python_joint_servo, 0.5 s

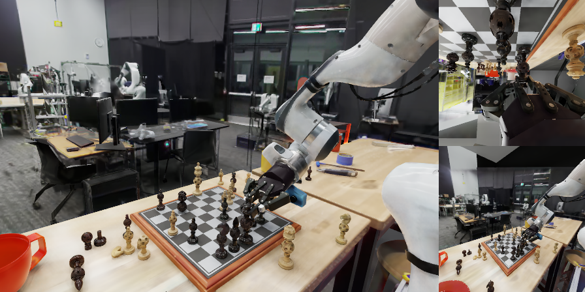R joints 71 -9 -96 -145 49 105 -146, 379 39 112, 0 90 -44, -100 1 0, 26. Camera 28 472 418, 72 -65 -25, -66 -75 5
arm.servo_j([1.232, -0.159, -1.684, -2.537, 0.858, 1.824, -2.543])
arm.gripper.move(0.026)

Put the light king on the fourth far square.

arm.servo_j([1.249, -0.216, -1.702, -2.542, 0.820, 1.868, -2.524])
arm.gripper.move(0.038)
